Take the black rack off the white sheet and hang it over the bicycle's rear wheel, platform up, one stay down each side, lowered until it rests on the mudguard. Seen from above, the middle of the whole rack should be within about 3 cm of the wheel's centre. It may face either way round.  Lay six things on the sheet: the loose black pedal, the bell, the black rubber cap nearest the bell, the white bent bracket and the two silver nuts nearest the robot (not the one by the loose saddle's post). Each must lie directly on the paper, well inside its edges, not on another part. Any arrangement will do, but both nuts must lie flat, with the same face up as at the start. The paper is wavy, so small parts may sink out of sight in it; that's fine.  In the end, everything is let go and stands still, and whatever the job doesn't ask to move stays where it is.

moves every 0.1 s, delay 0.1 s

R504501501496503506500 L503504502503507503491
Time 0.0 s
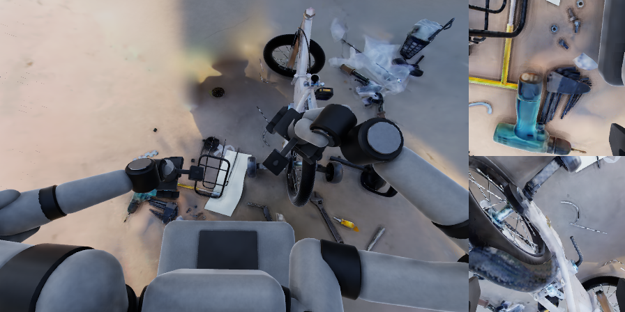C564 R535616318500596528423482562090e598587240 L447668305500600498500498400089e392580254

R509501502492506511500 L506508503505514506491
R512502502489507514500 L510510502506517508494
R512503501488507515500 L509508506507517508500
R512503500488507514500 L509508506507517508500e512494514
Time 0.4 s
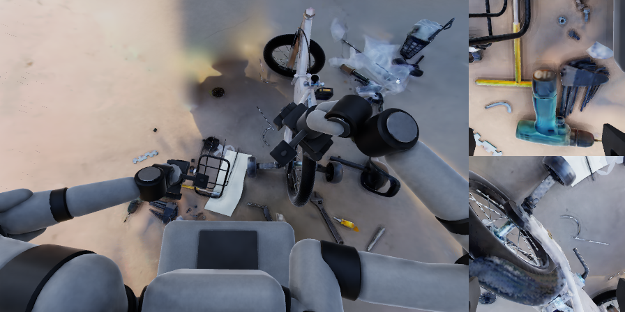C564 R538616319485597517432478570090e599589239 L450671306491599508478506403080e395580257

R513503500489507514500 L509508506507517508500e513492515
R512503500489507514500 L509506509508517508500
R512503501489507514500 L510505511509517507500
R512503500488507514500 L509508507508517507500
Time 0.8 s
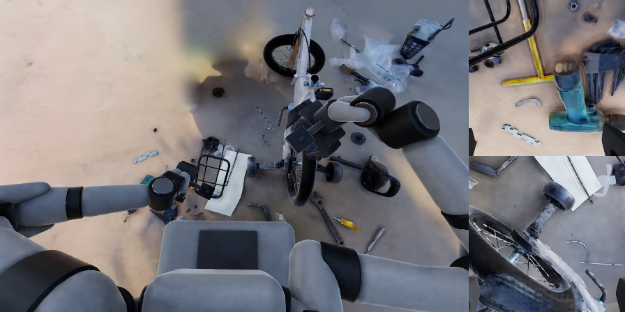C564 R542617320467594505444476580090e599592238 L453675308483596520455511411080e399579262

R512503500488507514500 L510509505507518508500
R512503501489507514500 L510508507507518508500
R512503501489507514500 L511508507507518507500
R511502500489506513500 L510508507508517507500
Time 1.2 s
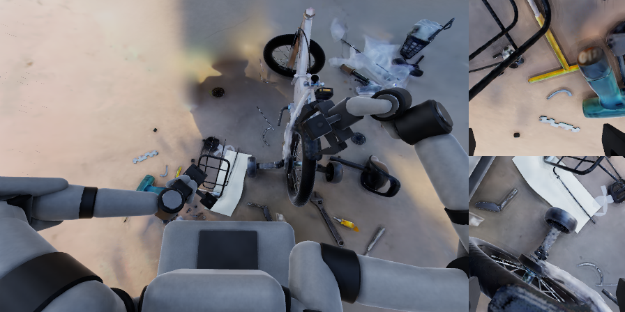C564 R546617321451587497455478587090e599594238 L455678309480593532436512424080e403579267

R511502500490506512500 L510508507508517508500
R508502500492504510500 L511508507508517508500
R507502500494504508500 L510507508508517507500
R505502499495503506500 L509508506507517507500
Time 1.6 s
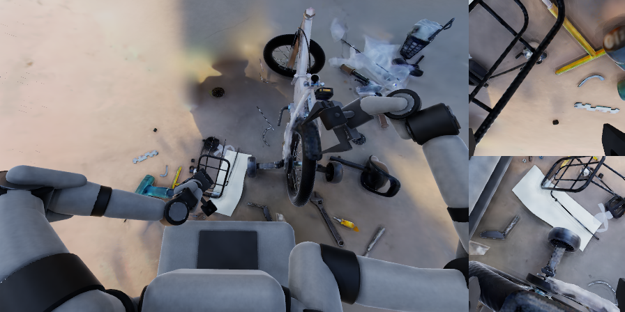C564 R550618321437577491466482592090e600596238 L459682311480586547417510445080e409580273

R504501499496502504500 L510508506507517508500
R503502499497501502500 L512508506507518508500
R502502498 L512508506508518507500e509510508
R500502498 L509508506508517508500e504512505
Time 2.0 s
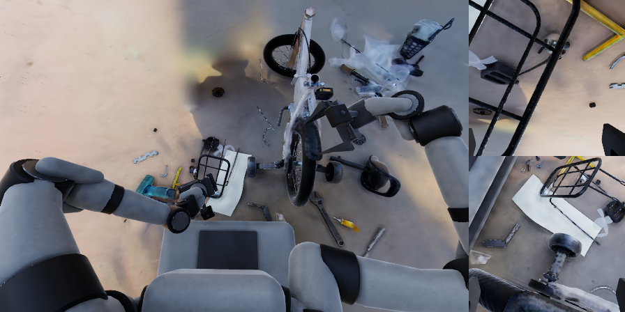C564 R551617321434575491468483593090e600596237 L464685314485577562405506470080e415582277

R500502498 L507511502506516508500
L507513500505517508500
L511511503506517508500
L508506503504510504500e496512498
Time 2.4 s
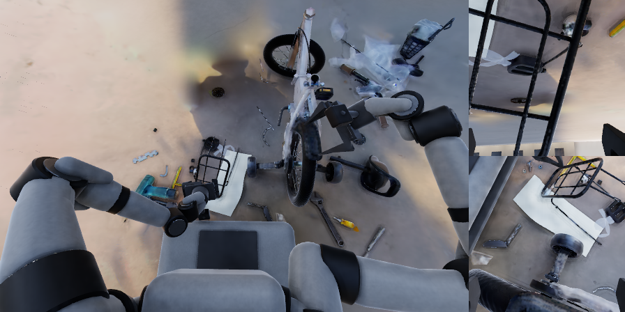C564 R551618321434574490468484593090e600596237 L466689316492570571400496492080e417585279

L507505502504509504500e490513495
L502507501504508504500
L500510499503509506500
L502506499501506503500
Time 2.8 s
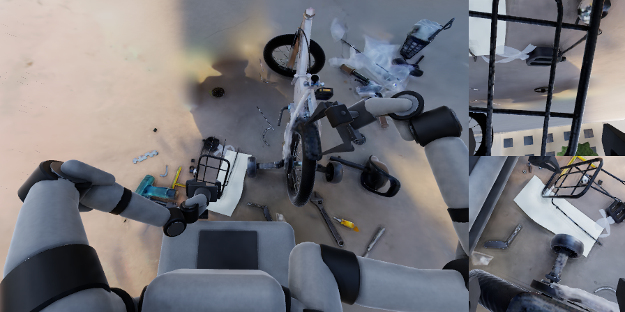C564 R551618321434574490468484593090e600596237 L468691317497565576401490505080e416589279

L504503500501505502500e489510493
L503504501502506502500e486512491
L499506501502504503500
L500507498502505503500
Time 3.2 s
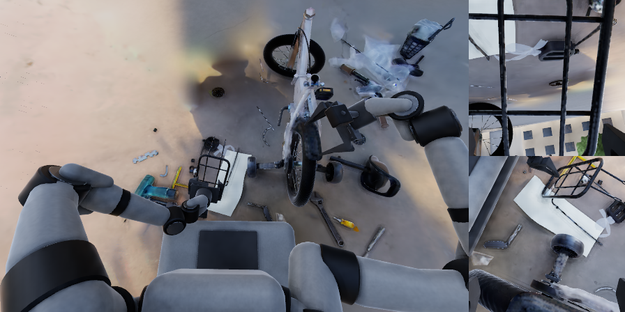C564 R551618321434574490468484593090e600596237 L470692317502563577402487513080e414591278

L501505501503506503500e493509495
L502504499501504502500e489511491
L498504498
L498502498
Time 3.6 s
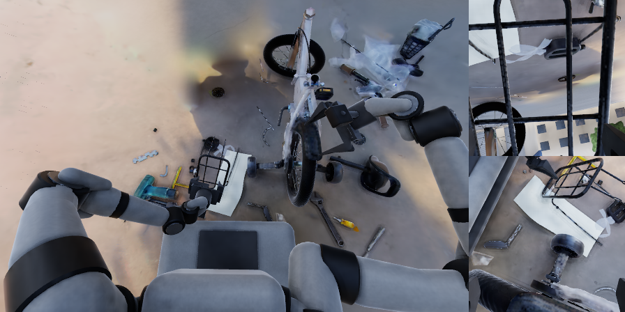C564 R551618321434574490468484593090e600596237 L471693318504562579403483519080e412594276

hold
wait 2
L501507501502500498500
L501514503504500496500
L500522508504500496500
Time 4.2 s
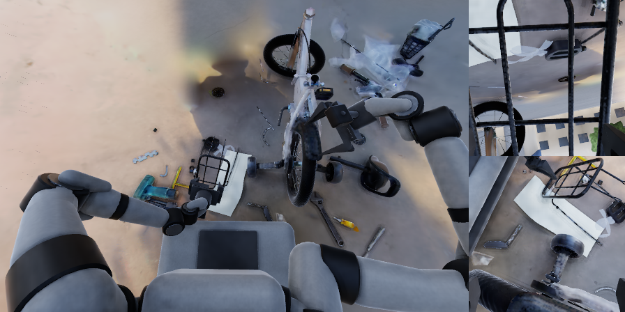C564 R551618321434574490468484593090e600596237 L470696318505560580403484518080e412597276

L504521511503500497500e499528495
L507517511502500497500e499525494
L503512502
L498512501
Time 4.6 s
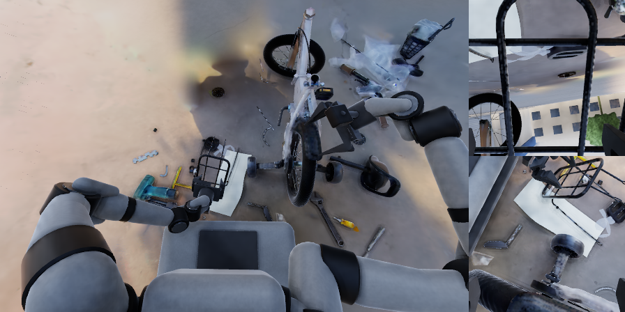C564 R551618321434574490468484593090e600596237 L472702322506556582402487516080e412605275

L501507507
L501507509
L504505507
L503505505
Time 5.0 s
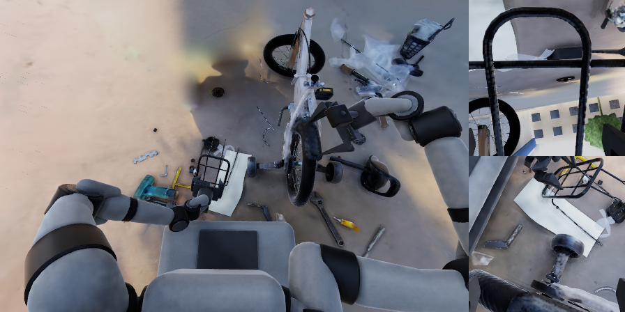C564 R551618321434574490468484593090e600596237 L472704325507556582402487517080e413607275

L502505504
L501505505
L502505504
L502505504
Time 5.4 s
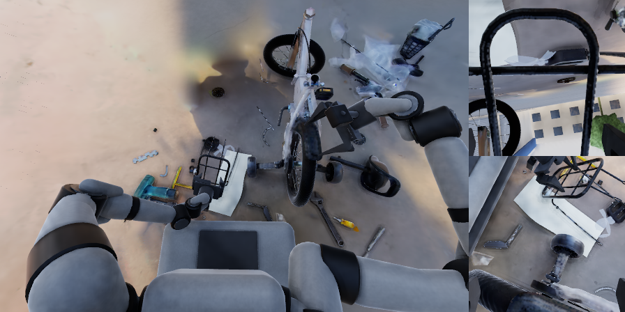C564 R551618321434574490468484593090e600596237 L472705327507556582402487517080e414609275

L502504503
L502502501500501499460
L501501500500501499460
L501501500500500499460
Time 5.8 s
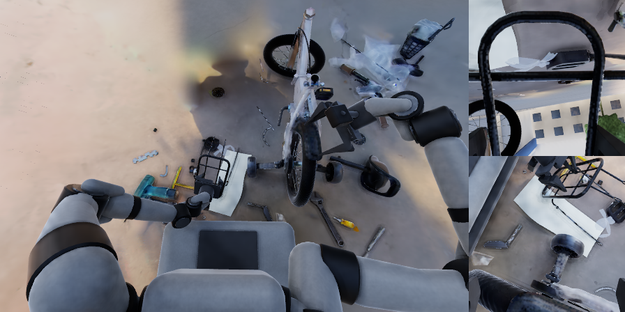C564 R551618321434574490468484593090e600596237 L472706327507556582402487517061e414609275

L501501499500500500460
L501501499500500500460
L501501499500500499460
hold
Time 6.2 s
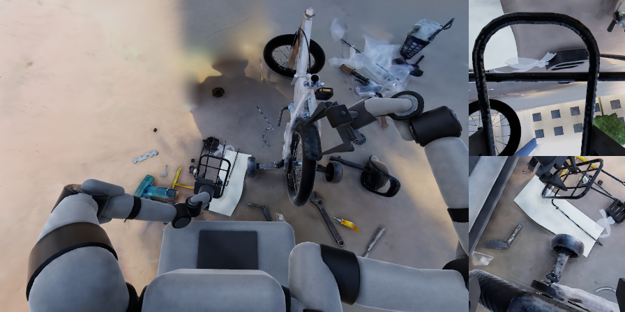C564 R551618321434574490468484593090e600596237 L472706328507556582402487517061e414609275

L501501499
L501501499
L502501499
L502501499
L502501499
hold
L502501499
R508498501501503499500 L502493499
R516496502503506499500 L502485499
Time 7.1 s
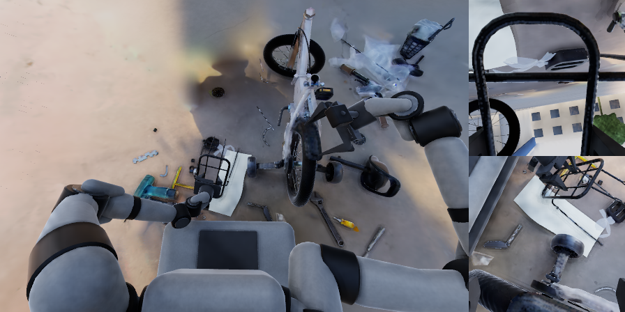C564 R551618321434574490468484594090e600597237 L472706328507556583402488517061e414609275

R527494503505510497500 L503471501499500500490
R532491504507512496500 L502460504499500500490
R527492503506510497500 L501462508
R528493503505511497500 L502463508496497500490
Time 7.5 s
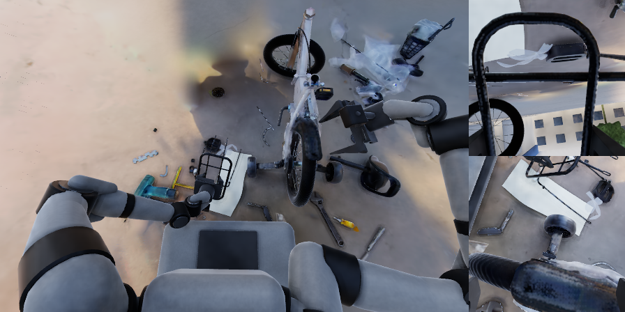C564 R562616322436577504481479596090e600602232 L474695326509559580402489519061e411600275

R531493503506512496500 L505464504490496500490
R532491504506512497500 L509459506490496498490
R531492503506512497500 L510455512492496497490
R532492503506512496500 L509457508491496498490
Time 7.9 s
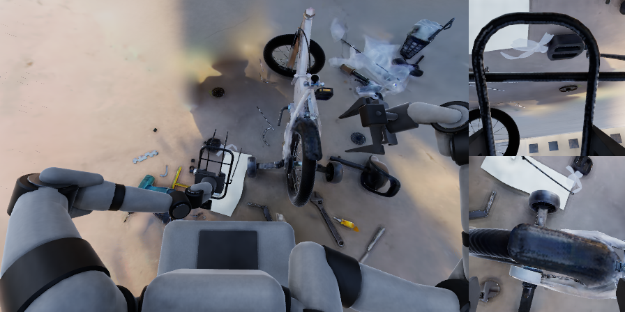C564 R573613323442579519495473596090e599606228 L477684326505572569401493514061e409588275

R531491503507512496500 L509460505490497499490
R532492504506512497500 L511458505490497498490
R533492504507513497500 L512457505490496498490
R533491505507513497500 L511459505491496498490
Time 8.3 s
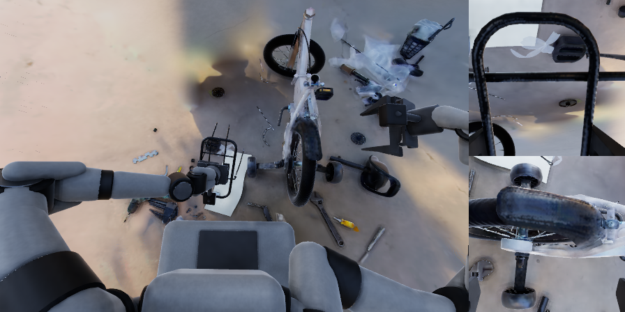C564 R583611323448580531506467594090e598609225 L481672325504582557401497511061e409579273

R532490504507512496500 L511460502491496499490
R534490505507513496500 L510461499490496499490
R532490504507512496500 L511462499490497499490
R531491504507512497500 L512462498491500498490
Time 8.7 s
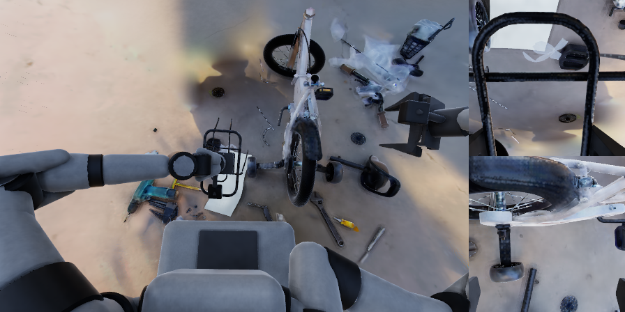C564 R597608325460579546520458589090e598611222 L486657324504591541400502505061e410571272

R531491504507512497500 L512462496492503498490
R533490503507512496500 L512461495493504498490
R522492502505508497500 L506473500497502499490
R519492502504508498500 L507475497496502499490
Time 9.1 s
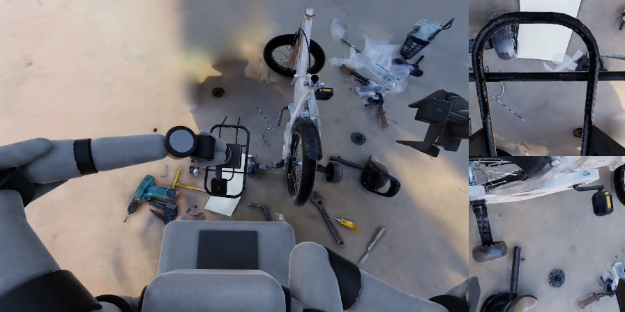C564 R607606326470577556530451582090e597612221 L492645320509595530401506509061e411566272

R523492503505509497500 L510472491493503499490
R528490503506510497500 L516462491493504498490
R520493501505507498500 L511472497497503498490
R515494501504506498500 L510476493495504499490
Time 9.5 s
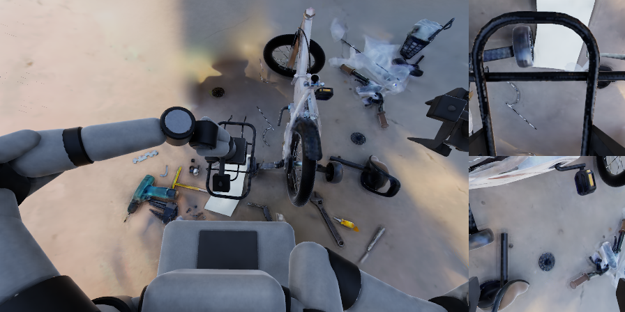C564 R615604326477575563537447576090e597612221 L496635316512597519401510512061e412563272

R514493501504506498500 L512472489492504498490
R516493502504506498500 L518463489493505497490
R512494501503504498500 L512474493497503498490
R511494501502504498500 L510477491496503499490
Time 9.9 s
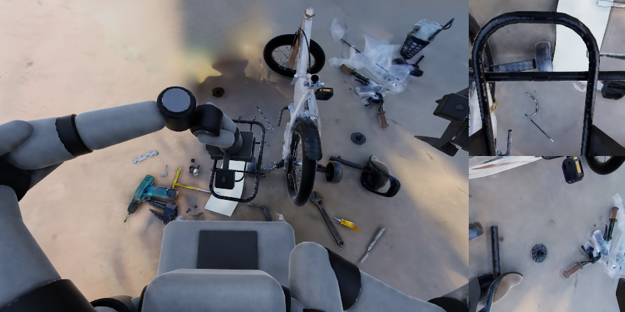C564 R619603327482573566540444573090e597613220 L501626312516598508402515516061e414560273

R510494501502504498500 L513472488493504498490
R511493501503504498500 L519463488492506497490
R507494501503503499500 L513474492496504498490
R507494501503502499500 L514478493495504498490
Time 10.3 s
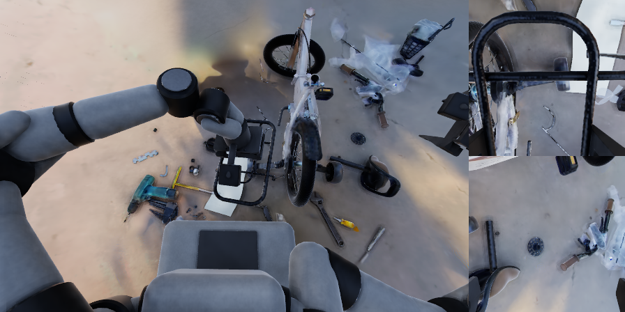C564 R621603327485573567542443571090e597613220 L506617307520598496404520519061e418559275

R507494501502502499500 L519474490491505498490
R508494501502503498500 L523470491490506497490
R506495501502502498500 L529478494494505497490
R505494501503502498500 L533485499497503498490
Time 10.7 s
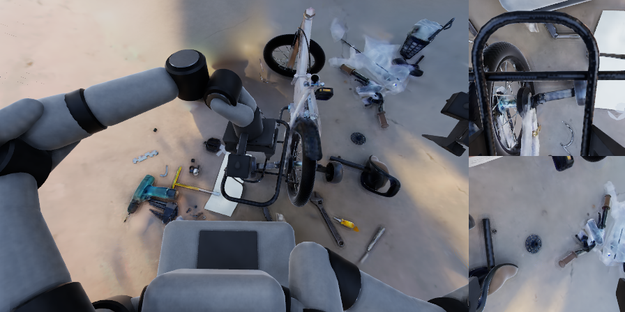C564 R623602327487572568543442569090e597613220 L514609304522596483406526521061e424559279

R505494501502502499500 L535487500498502498490
R505495500 L534495504
R503495500 L534503510e531501512
R503495501 L534508514501500499490e533502511
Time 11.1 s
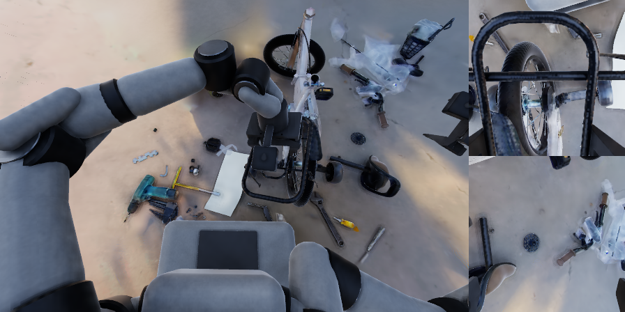C564 R623602327488572569544442569090e597613220 L527607307524595480406528521061e434560284

R503495501 L523504508
R503496501 L523503508503501500490
R502496500 L526505515505500501490
R501497500 L531506521506499501490
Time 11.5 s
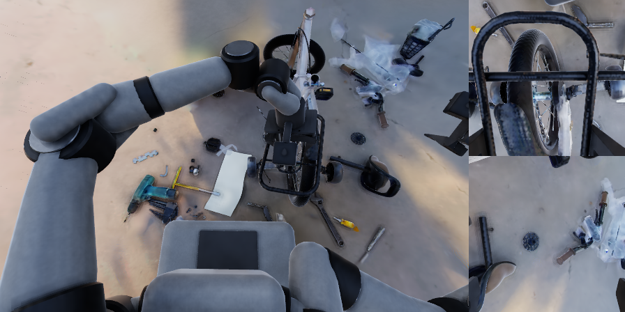C564 R624602327489571569544441568090e597613220 L536611313523596484406526521061e444562288

L522502510504500500490
L519506512506499503490e525495499
L519512519509497506490e530494498
L521514521510496507490
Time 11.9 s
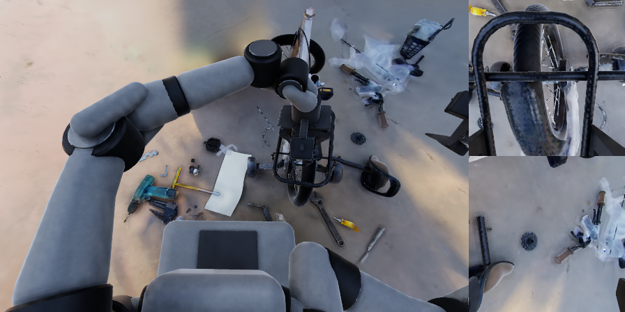C564 R624601327489571569544441568090e597613220 L544615320519598493404520520061e455564289

L523517511507497506490
L524521509506496507490
L522524510506495508490
L515516506504496505490
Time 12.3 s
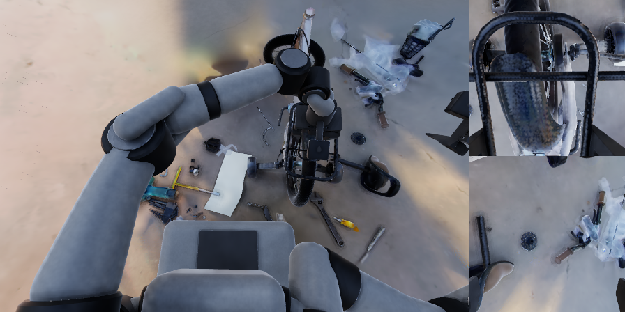C564 R624601327489571569544441568090e597613220 L553624325510599502402510515061e466565288

L512513503503498504490
L511511506503497504490e522500493
L510513507503497504490e523500493
L510509503503499503490
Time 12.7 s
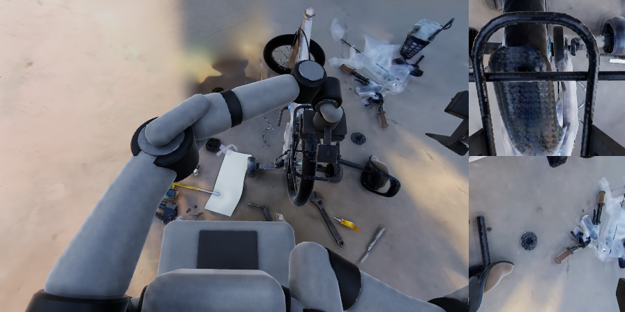C564 R624601327489571569544441568090e597613220 L556631328504600505401504510061e475567287

L510504502503499502490
L508504501502499502490
L505504503
L503503503502499501490
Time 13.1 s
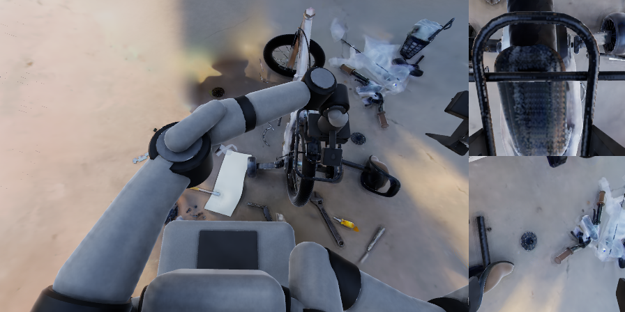C564 R624601327489571569544441568090e597613220 L560633328502600508400502509061e480568286

L503501502
L503501503502499502490
L504502502e511498494
L503502501
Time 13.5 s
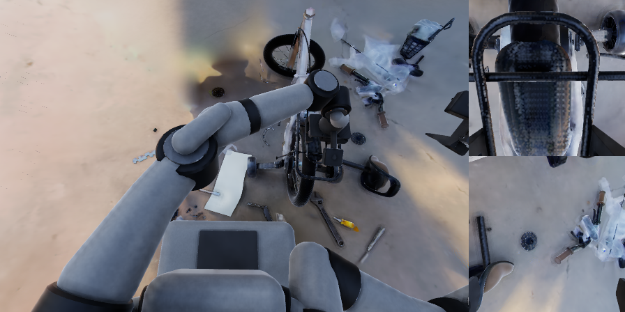C564 R624601327489571569544441568090e597613220 L561634329501600509400500508061e482569285

hold
L501498500
L501497500
L501497501
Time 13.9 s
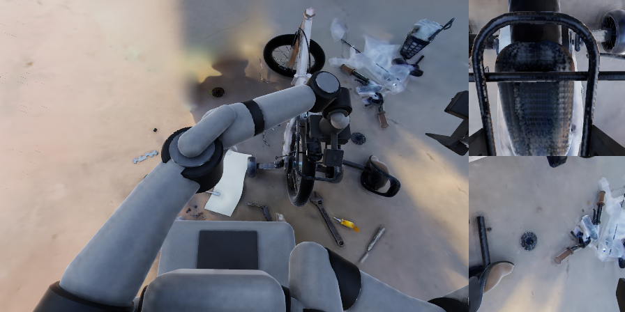C564 R624601327489571569544441568090e597613220 L561635329500600509400499508061e484569284

L501497501
L501497500
L501497500
L500498501
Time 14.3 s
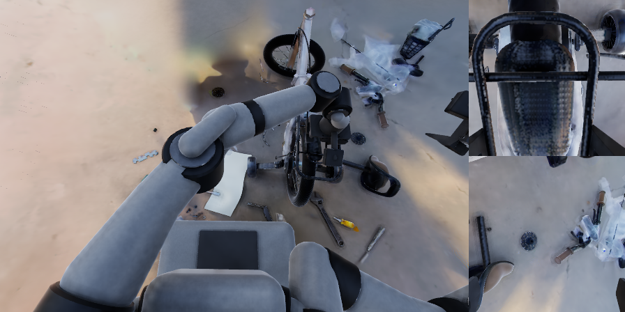C564 R624601327489571569544441568090e597613220 L561635329500600510400499508061e484569284

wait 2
L500501500
L500504500
L500505499499500501490
L499507500
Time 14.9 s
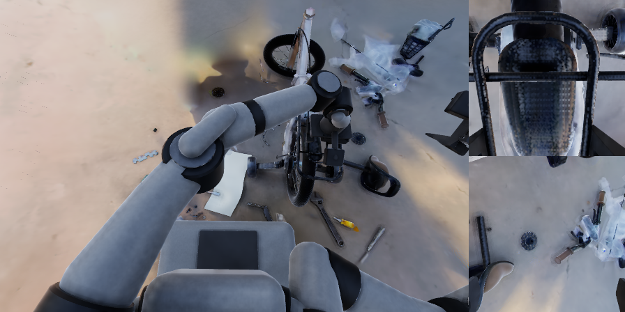C564 R624601327489571569544441568090e597613220 L561635329501600510400500508061e484569284

L499507499498500501490
L499506499
L499506500
L499507500499500501490
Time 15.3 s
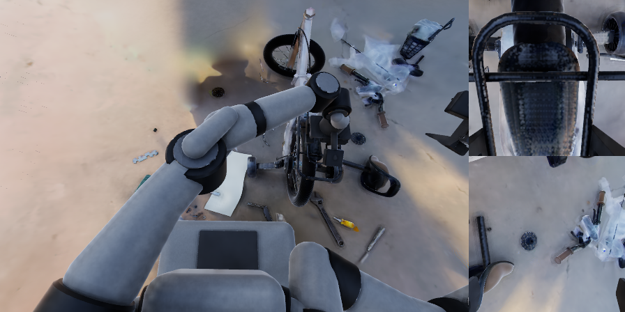C564 R624601327489571569544441568090e597613220 L561636329500600508400500508061e485570284

L499507499
L499507498498501500490
L499507499
L499507500
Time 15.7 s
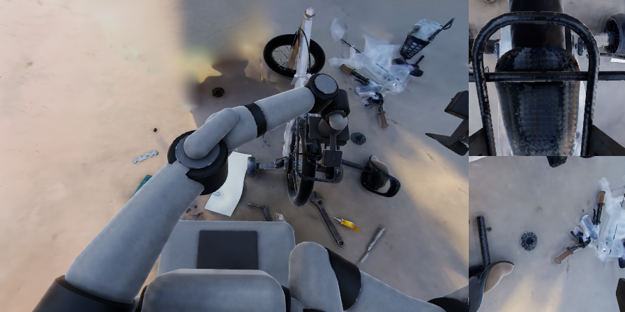C564 R624601327489571569544441568090e597613220 L561638329500600507400500509061e486571284

L499507499498500501490
L500507498
L500506498
L500508498498501501490
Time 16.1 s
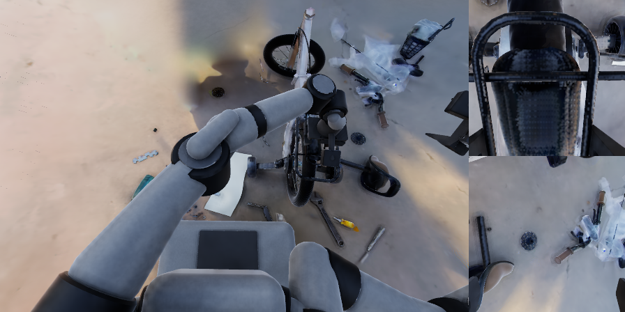C564 R624601327489571569544441568090e597613220 L561639329501600506400500509061e486572284

L500500500500500500490
L500500500
hold
hold
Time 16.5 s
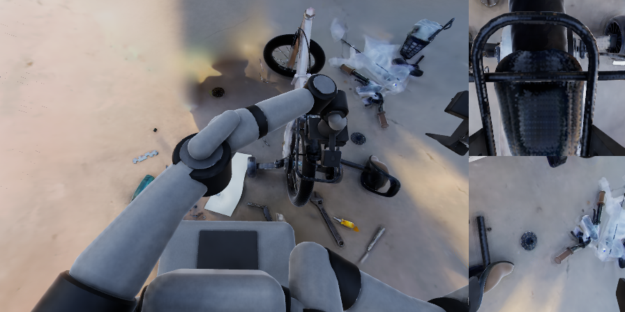C564 R624601327489571569544441568090e597613220 L562639329501600506400500509061e487572284

hold
L498503500499500501490
L498505500
L497506500498500501490
L497507500
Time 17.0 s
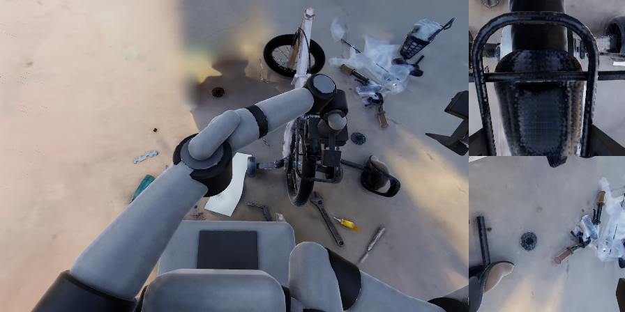C564 R624601327489571569544441568090e597613220 L562639329501600505400500509061e487572284

L500500500500500500490
L500500500
hold
hold
